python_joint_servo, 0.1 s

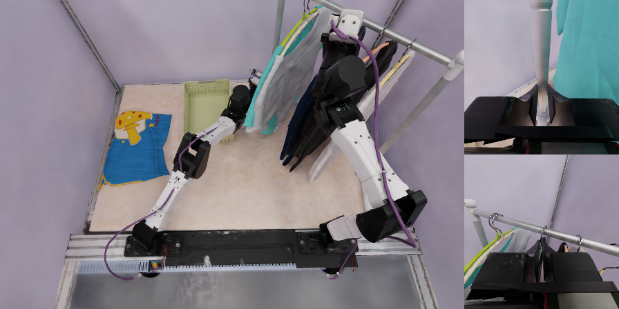R joints 20 81 88 22 41 -29, 421 -286 521, 85 -39 34, -46 -88 14, 6. L joints -34 161 136 34 10 -1, 614 -149 146, 71 -69 15, -70 -72 0, 21. Camera -145 0 937, 47 2 -88, -2 -100 -3
right.servo_j([0.354, 1.414, 1.532, 0.377, 0.721, -0.503])
right.gripper.move(0.006)
left.servo_j([-0.600, 2.810, 2.370, 0.589, 0.172, -0.025])
left.gripper.move(0.021)

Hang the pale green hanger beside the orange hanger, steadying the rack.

right.servo_j([0.338, 1.396, 1.471, 0.464, 0.689, -0.486])
right.gripper.move(0.000)
left.gripper.move(0.000)
